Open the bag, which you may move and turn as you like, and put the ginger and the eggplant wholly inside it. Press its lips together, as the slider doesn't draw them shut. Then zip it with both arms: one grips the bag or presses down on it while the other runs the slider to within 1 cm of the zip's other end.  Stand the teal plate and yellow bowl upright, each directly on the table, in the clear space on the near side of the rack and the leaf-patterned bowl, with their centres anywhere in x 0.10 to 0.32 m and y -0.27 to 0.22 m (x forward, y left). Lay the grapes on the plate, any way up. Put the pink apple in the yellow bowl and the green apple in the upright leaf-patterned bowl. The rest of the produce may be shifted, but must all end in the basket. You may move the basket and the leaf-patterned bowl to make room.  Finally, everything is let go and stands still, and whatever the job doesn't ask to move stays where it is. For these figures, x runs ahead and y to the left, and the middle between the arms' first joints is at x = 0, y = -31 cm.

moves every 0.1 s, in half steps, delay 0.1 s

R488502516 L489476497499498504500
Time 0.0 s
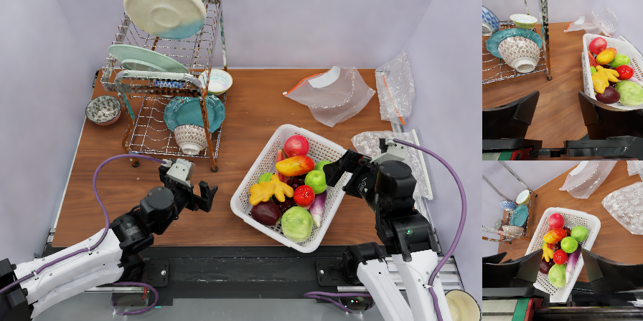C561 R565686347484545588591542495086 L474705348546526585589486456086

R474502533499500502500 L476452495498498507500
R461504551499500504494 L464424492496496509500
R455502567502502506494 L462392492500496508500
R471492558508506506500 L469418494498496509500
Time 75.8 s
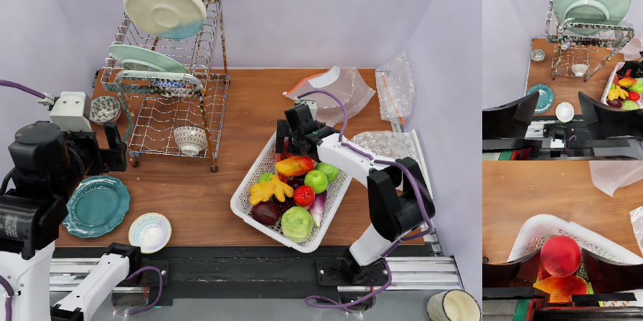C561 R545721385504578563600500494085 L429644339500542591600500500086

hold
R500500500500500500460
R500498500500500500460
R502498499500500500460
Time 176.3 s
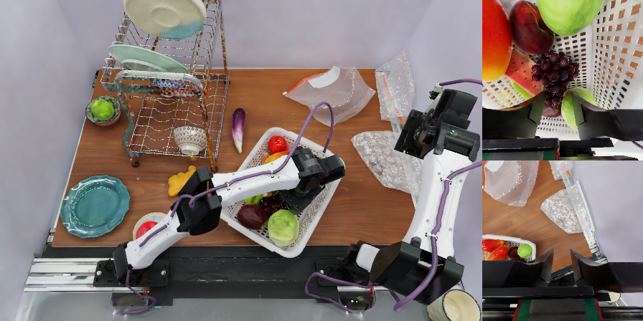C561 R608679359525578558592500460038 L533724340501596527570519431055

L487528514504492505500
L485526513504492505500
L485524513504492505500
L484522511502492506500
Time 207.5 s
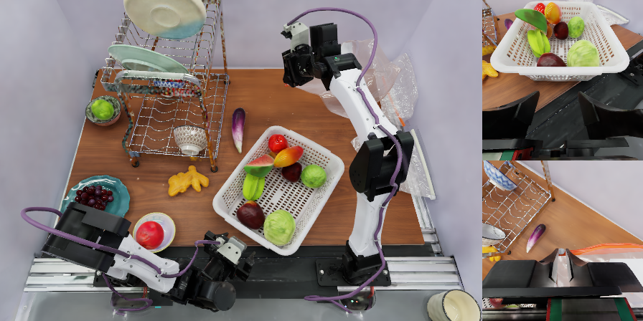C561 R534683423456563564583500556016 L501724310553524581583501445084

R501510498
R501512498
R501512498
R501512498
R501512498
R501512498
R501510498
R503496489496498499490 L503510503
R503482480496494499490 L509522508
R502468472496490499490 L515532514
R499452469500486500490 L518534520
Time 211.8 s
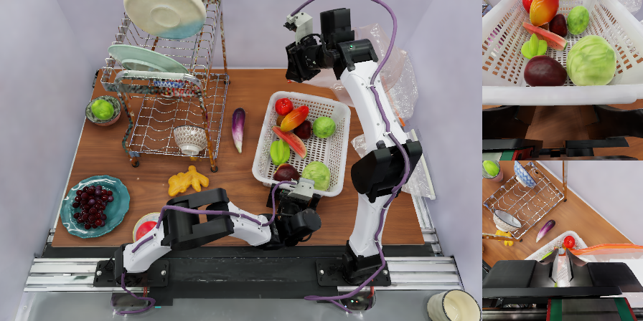C561 R534670414447563556573502568016 L542733353521527594597504477084

L509490522
L507488517
L506488515
L506488515
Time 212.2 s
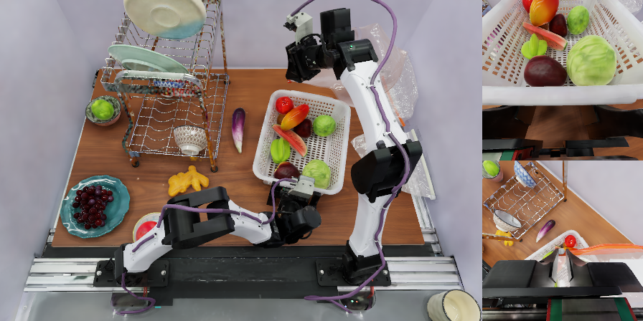C561 R534670414447563556573502568016 L542733355521527594597504477084

L506488515
L506490513
L505492509
L503494503
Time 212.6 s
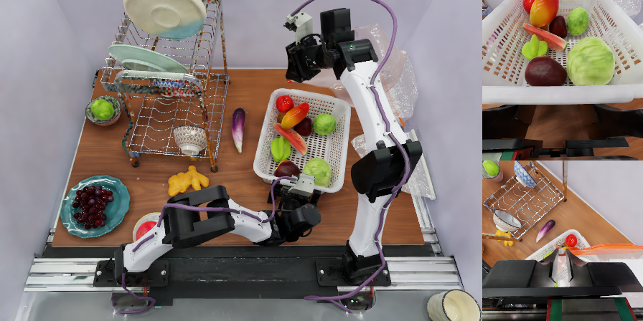C561 R534670414447563556573502568016 L542732356521526594597503477084

hold
hold
hold
hold
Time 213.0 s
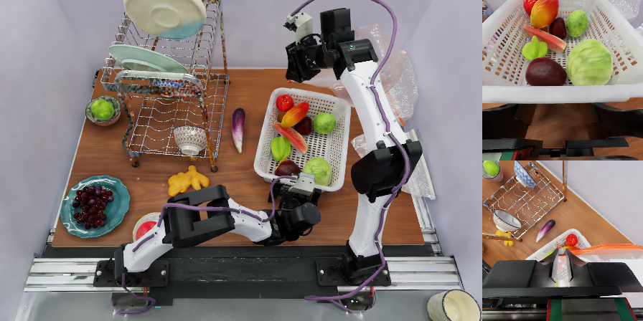C561 R534670414447563556573502568016 L543731357522525594597501477084

L503500518
L509500537
L515500564
L516500583
L516502591
L518502591
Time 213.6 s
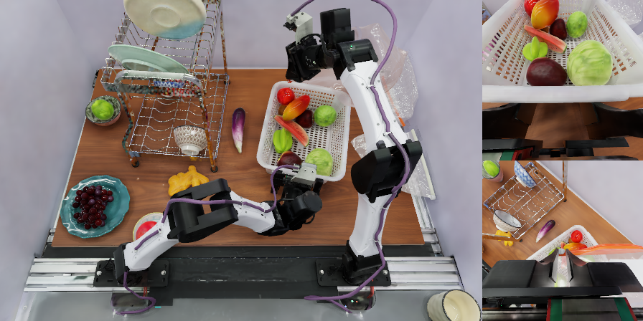C561 R534670414447563556573501568016 L545731366520525595598500479084

L521502588499504504500
L525504584499506504500
L524504583497506505500
L520508575496506507500
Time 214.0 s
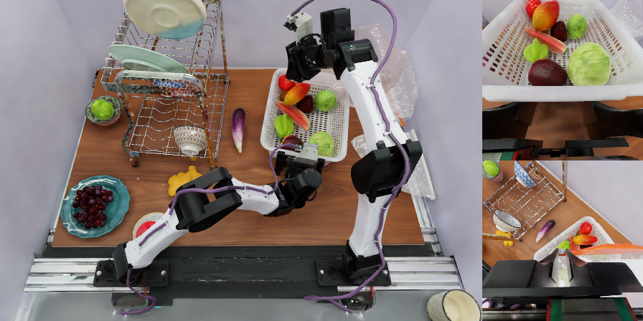C561 R534670414447563556574501568016 L548730381519523595598499480084

L513512552496506507500
L510514543496506509500
L510516533495508510500
L513516530494508508500
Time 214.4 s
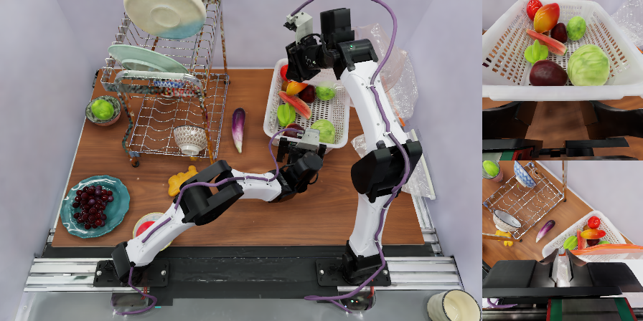C561 R534670414447563556574501568016 L550729392519523595598499480084

L510516526494506508500
L507516523496504507500
L505516517496504507500
L504516513496504507500
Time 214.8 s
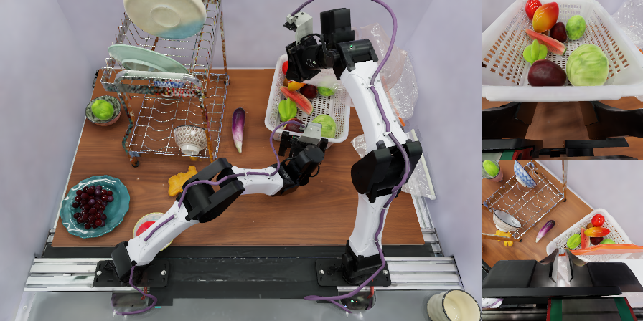C561 R534670414447563556574501568016 L552729397520523595598499479084

L502516514495504506500
L503514516495504506500
L503514516495504506500
L501514510495504506500
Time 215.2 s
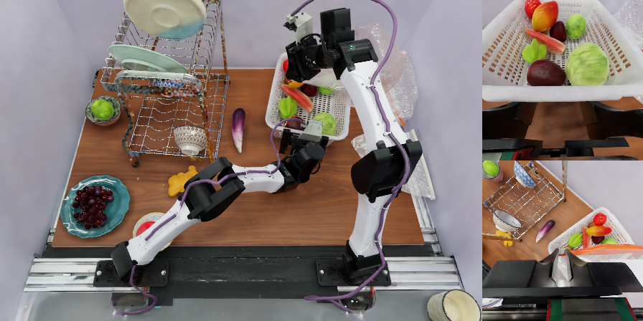C561 R534670414447563556574501568016 L553730399520524595598500479084

L499514504495504506500
L498514499495504506500
L499512498497504505500
L499512498497504505500
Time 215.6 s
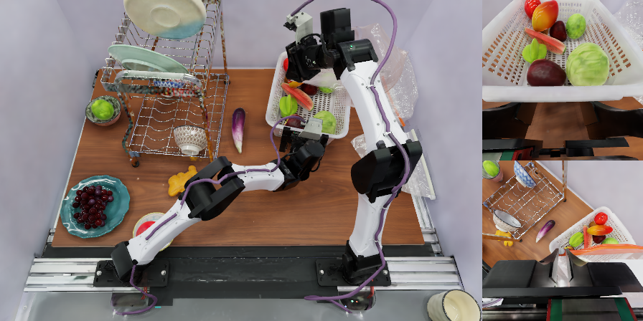C561 R534670414447563556574501568016 L553730401521524595598500479084

L499512498497504505500
L499512498
L499510498
L499510496
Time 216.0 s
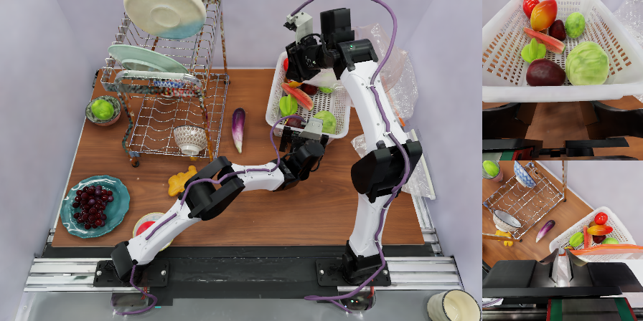C561 R534670414447563556574501568016 L553730401522525594597501478084

L497508497
L497508497
L498508499
L498506499
L498506499
L498506499
L498506499
L497506497
L499506496
L498506499
L499504498
L499504498
hold
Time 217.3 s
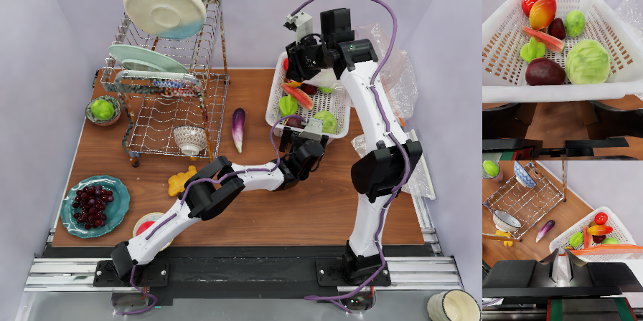C561 R534670414447563556574501568016 L553731401522525594597501477084

hold
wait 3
L496498478500498500493
L492494459500498500493
L485486442500504500484
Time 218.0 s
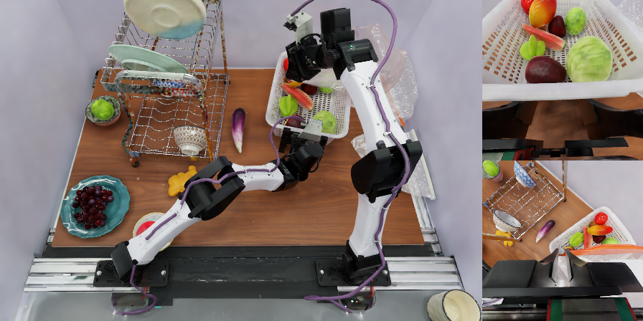C561 R534670414447563556574501568016 L552734400521527594597503477081

L489452434504508493489
L484444425501518496482
L483438428503526495488
L481430435502540493480
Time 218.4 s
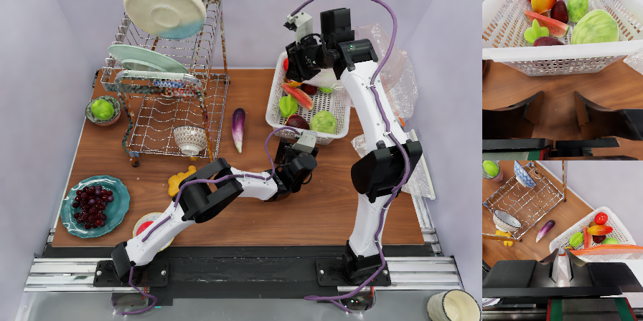C561 R534670414447563556574501568016 L546736390523529593596505474062

L482422439504548491488
L486412437502558487479
L488404437504562484486
R499504482500496500490 L485398440505564480478
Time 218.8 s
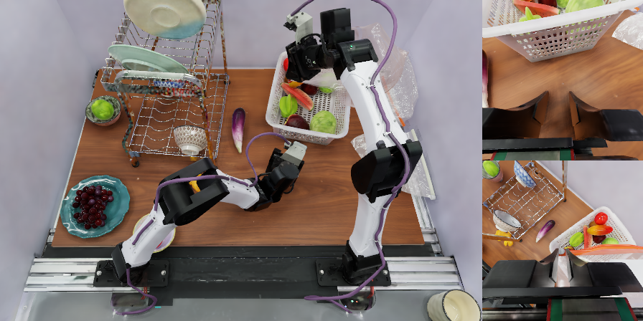C561 R534670414447563556574501568016 L537735377543537582587507451034

R498506465500494500490 L483394442508566477487
R495512441500488500490 L483398440509568474484
R492514429500482500490 L481404437511570474491
R487518418500476500490 L477412436513570473490
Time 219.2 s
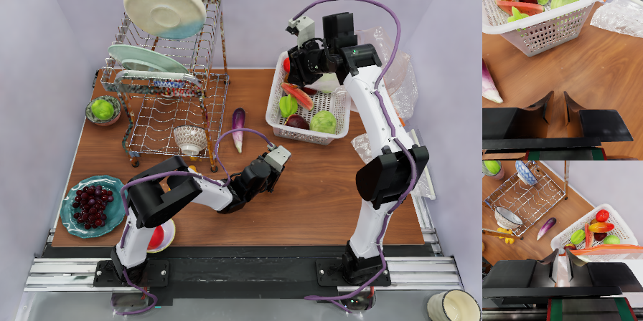C561 R535669408446563556573501569016 L528730368564538566571502430015

R479524412500472500490 L475414435514572471495
R474534395498468501490 L468416434516572470495
R469538380496464501490 L466418433516574470500
R468540363496458501490 L463420432518574470500
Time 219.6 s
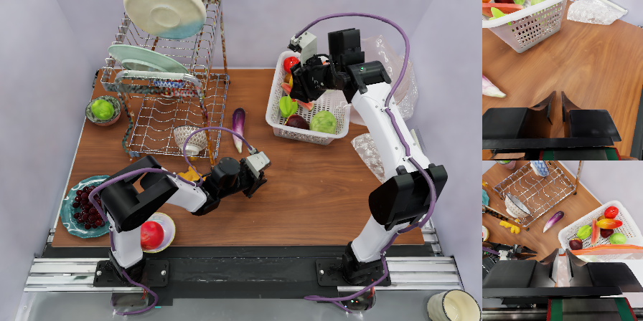C561 R535671395442563551566500575016 L519728361580536548553497415009

R467540353498456501490 L463422430518576470500
R469546343498452501490 L465428429518572470492
R471552338496452501490 L465432429517570472492
R477558336494452502490 L484438444518554476500
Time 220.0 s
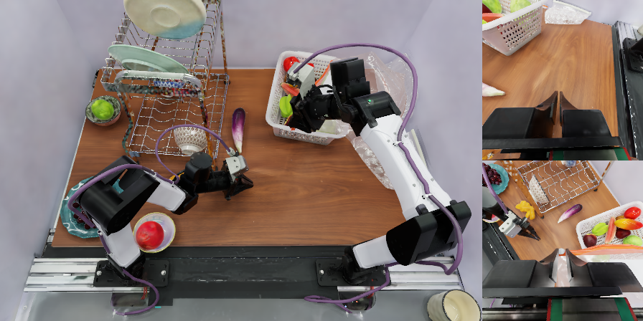C561 R532673373434562542552498585016 L509725354593528525528493404002

R481566335492452500490 L500444458518540482500
R484574332489452497490 L510452470516526485500
R487578327486452496490 L511458480513518488500
R491582326484452494490 L511460486512512490500
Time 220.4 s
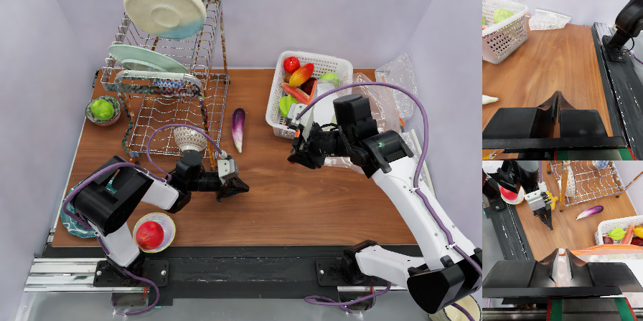C561 R530677349425559530533494594016 L507722349597522511513494401000

R495586326482454495490 L510462491512510490500
R498602359481462493490 L508464493510508491500
R501618389479470492490 L506476498507506494500
R501638433480482489490 L504490499
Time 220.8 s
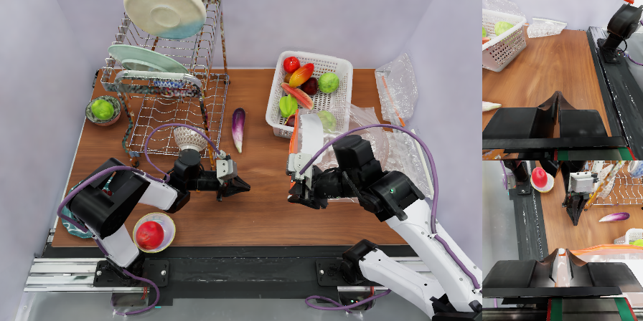C561 R530687323420558513511493599016 L508718348598518508508498400000

R498646463481488491490
R495648483486492494490 L503500503
R494642493491494498490 L502500506
R493630496494494500490 L502498506
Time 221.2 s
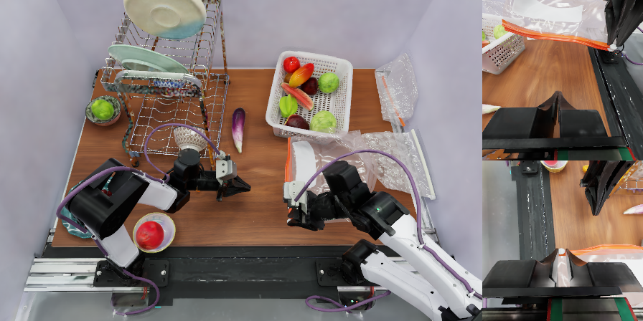C561 R531709319422563507507499600016 L508718348598517507507498400000

R491620496496492501490 L502500506
R491600498497492503490 L502498506
R491592496497492503490 L502498506
R494566493497492503490 L501500504
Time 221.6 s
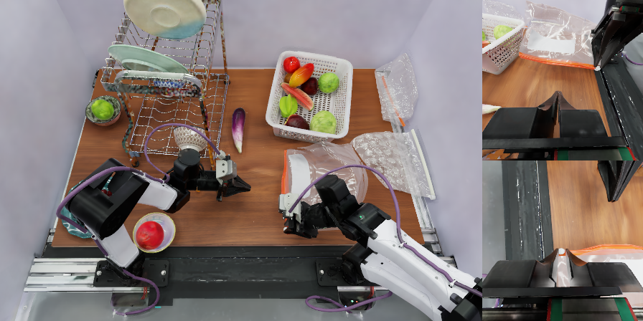C561 R530724319422563506507499600016 L508717348598517507507498400000

R493542492496494501490
R495522491496494501490
R498520486494494500490
R503526482489494497490
